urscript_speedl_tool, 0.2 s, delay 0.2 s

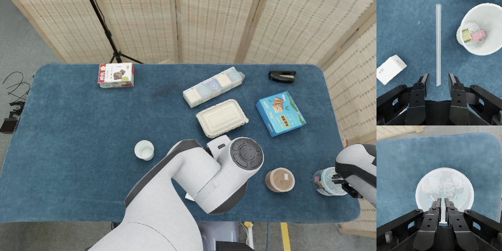R 517 731 74, -1 100 1, -6 1 -100, 6. L 114 730 90, -1 100 0, 89 1 45, 31. Camera 821, 0 94 35, 100 0 0

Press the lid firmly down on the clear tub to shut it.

speedl(in_tool([0.000, 0.001, -0.088, -0.01, 0.01, 0.00]), a=5) # right
rq_move(236) # right
speedl(in_tool([0.002, -0.006, 0.131, 0.00, 0.00, 0.00]), a=5) # left
rq_move(163) # left
